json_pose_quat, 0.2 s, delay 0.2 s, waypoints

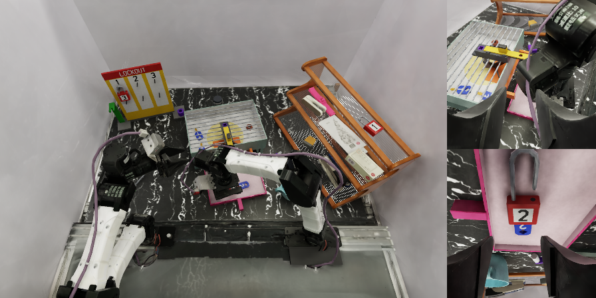R 182 -20 66, 2 -4 -100, 95 31 1, 59. L 190 146 292, 49 -87 -9, -87 -49 0, 36. Camera -192 2 962, 51 2 -86, 1 -100 -2
{"right": {"position": [0.182, -0.020, 0.066], "rotation": [0.023, 0.587, 0.809, -0.011], "gripper": 0.059}, "left": {"position": [0.190, 0.146, 0.292], "rotation": [0.339, 0.637, -0.372, 0.584], "gripper": 0.036}}

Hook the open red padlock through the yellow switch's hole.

{"right": {"position": [0.187, -0.025, 0.046], "rotation": [0.019, 0.587, 0.809, -0.021], "gripper": 0.060}, "left": {"position": [0.192, 0.149, 0.290], "rotation": [0.338, 0.644, -0.366, 0.581]}}
